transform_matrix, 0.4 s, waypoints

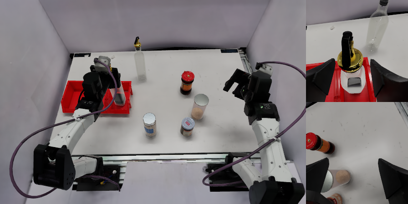R 302 -327 251, 87 -14 -47, -29 -91 -28, 86. L 396 229 249, 97 -19 -17, -19 -98 0, 65. Camera -199 17 952, 53 3 -85, -1 -100 -4
right matrix: 0.387 -0.292 0.875 0.302 -0.381 -0.914 -0.137 -0.327 0.840 -0.280 -0.465 0.251; gripper: 0.086
left matrix: 0.169 -0.189 0.967 0.396 -0.034 -0.982 -0.185 0.229 0.985 -0.002 -0.173 0.249; gripper: 0.065

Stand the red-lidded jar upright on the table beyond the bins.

right matrix: 0.563 0.095 0.821 0.352 -0.015 -0.992 0.125 -0.235 0.826 -0.083 -0.557 0.207
left matrix: 0.235 -0.180 0.955 0.377 -0.047 -0.984 -0.174 0.234 0.971 -0.004 -0.239 0.237; gripper: 0.086
